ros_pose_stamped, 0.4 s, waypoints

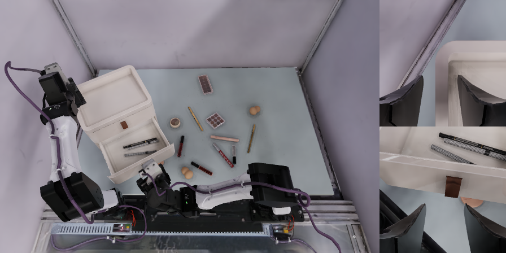R 104 182 135, 74 62 -26, 64 -77 0, 49. L 350 474 270, 74 44 -51, 51 -86 0, 44. Camera -175 7 949, 51 3 -86, 1 -100 -2
right_pose: {position: {x: 0.1040, y: 0.1821, z: 0.1354}, orientation: {x: -0.747, y: -0.272, z: -0.570, w: 0.208}}
right_gripper: {position: 0.0494}
left_pose: {position: {x: 0.3496, y: 0.4743, z: 0.2703}, orientation: {x: -0.838, y: -0.230, z: -0.478, w: 0.131}}
left_gripper: {position: 0.0439}

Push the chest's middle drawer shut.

right_pose: {position: {x: 0.1147, y: 0.1792, z: 0.1184}, orientation: {x: -0.741, y: -0.201, z: -0.617, w: 0.170}}
right_gripper: {position: 0.0498}
left_pose: {position: {x: 0.3496, y: 0.4743, z: 0.2702}, orientation: {x: -0.838, y: -0.230, z: -0.478, w: 0.131}}
